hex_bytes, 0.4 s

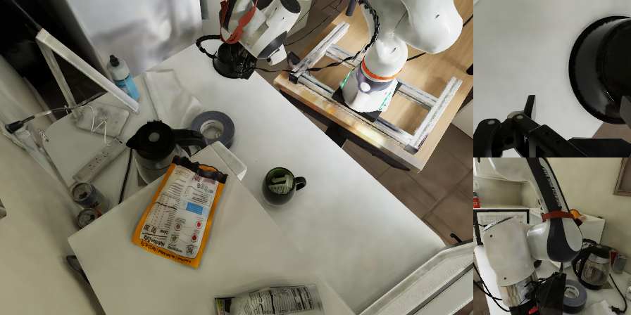R 24 836 794, -35 91 21, 16 -16 97, 88. Camera 922, 0 89 45, 100 0 0

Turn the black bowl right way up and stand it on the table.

7568418096FB8E1B5000E
